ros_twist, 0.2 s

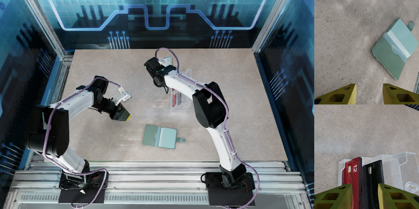R 491 -85 97, 64 -39 -66, -8 -89 45, 26. L 271 134 92, 0 -69 -73, -75 -48 46, 29. Camera -169 -12 933, 51 1 -86, 1 -100 -1

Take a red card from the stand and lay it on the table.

right_twist: {linear: {x: 0.000, y: -0.002, z: -0.029}, angular: {x: 0.01, y: 0.00, z: 0.01}}
right_gripper: {position: 0.026}
left_twist: {linear: {x: 0.000, y: 0.000, z: 0.000}, angular: {x: 0.00, y: 0.00, z: 0.00}}
left_gripper: {position: 0.028}
